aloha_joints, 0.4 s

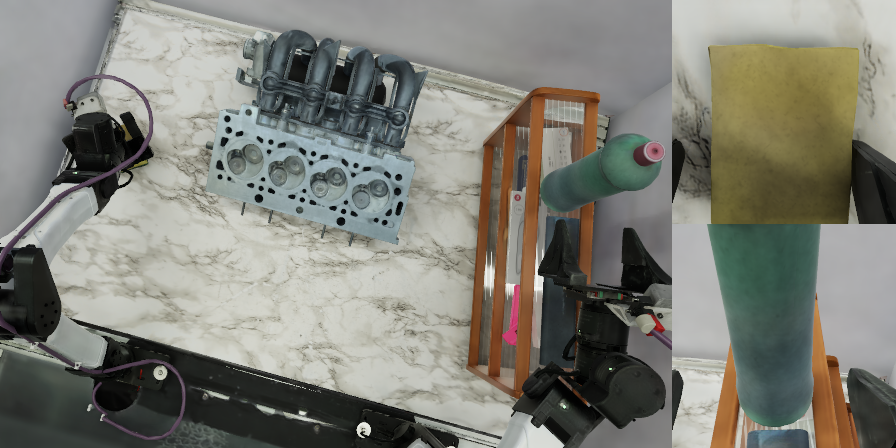R joints -29 75 67 18 -37 7, 413 -413 412, 98 15 14, 15 -99 -2, 87. L joints 12 110 62 -2 -18 -20, 430 438 29, 54 42 -73, 61 -80 -2, 87. Camera 249 -94 1072, 13 4 -99, 25 -97 0
[0.201, 1.926, 1.082, -0.027, -0.307, -0.345, 1.00, -0.504, 1.313, 1.171, 0.311, -0.653, 0.125, 1.00]

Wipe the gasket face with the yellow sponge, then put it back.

[0.177, 1.748, 1.132, -0.264, -0.320, -0.366, 1.00, -0.504, 1.313, 1.171, 0.311, -0.653, 0.125, 1.00]
